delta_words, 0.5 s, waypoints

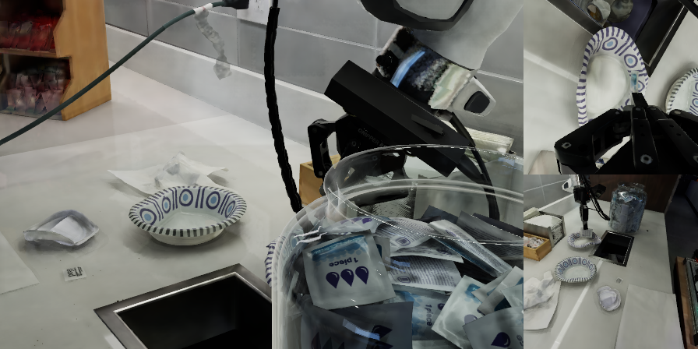R 71 310 702, -45 87 17, -81 -49 32, 0. Camera 406, 0 36 93, 100 0 0

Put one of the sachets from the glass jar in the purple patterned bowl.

R right 2 down 5 away 8 cw 2 tipright 1 close 1
